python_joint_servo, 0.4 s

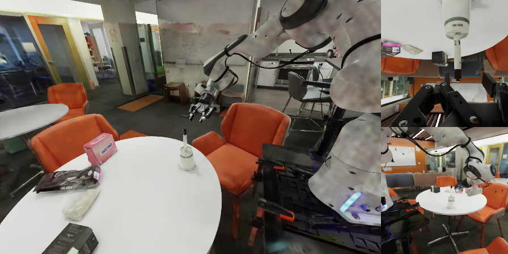R joints -70 53 35 -93 24 105 -132, 539 -224 231, 17 85 -50, -98 20 0, 55. Camera 294 451 587, 33 -81 -48, -93 -36 -4
arm.servo_j([-1.230, 0.930, 0.618, -1.618, 0.413, 1.833, -2.303])
arm.gripper.move(0.055)

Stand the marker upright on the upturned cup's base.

arm.servo_j([-1.229, 0.935, 0.616, -1.614, 0.412, 1.832, -2.303])
